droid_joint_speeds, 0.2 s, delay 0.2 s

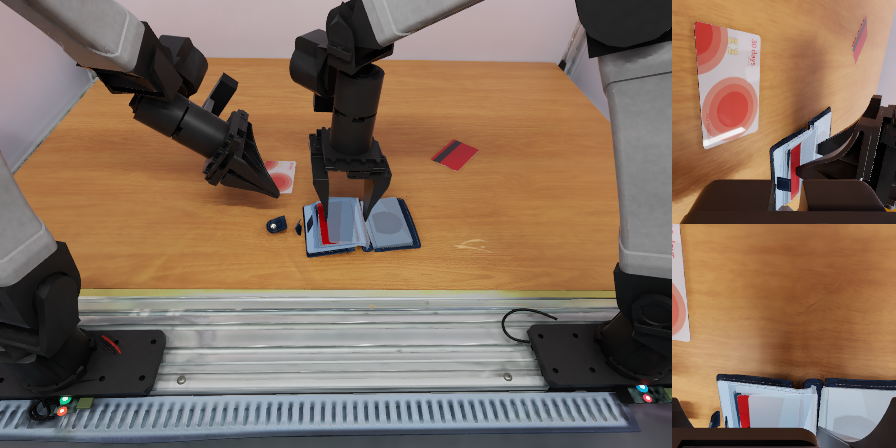R joints 48 120 86 -53 -4 43, 218 -4 24, -3 9 -100, 8 -99 -9, 54. L joints -14 99 47 -20 49 -25, 231 102 55, 1 -78 -62, 4 -62 78, 0. Camera -196 31 425, 70 -3 -71, -3 -100 2

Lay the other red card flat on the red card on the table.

[-0.26, -0.32, -0.57, 0.65, -0.59, -0.13, 0.34, 0.00, 0.00, 0.00, 0.00, 0.00, 0.00, 1.00]
